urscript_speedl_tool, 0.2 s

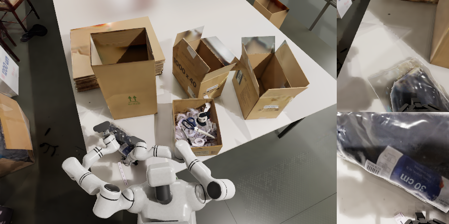R -278 1281 406, -42 90 8, 87 43 -26, 0. L -404 1249 599, -30 79 53, 88 0 48, 0. Camera 1297, 0 85 52, 100 0 0

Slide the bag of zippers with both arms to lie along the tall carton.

speedl(in_tool([0.040, 0.009, -0.007, 0.00, -0.01, 0.00]), a=5) # right
rq_move(255) # right
speedl(in_tool([0.000, 0.000, 0.000, 0.00, 0.00, 0.00]), a=5) # left
rq_move(255) # left
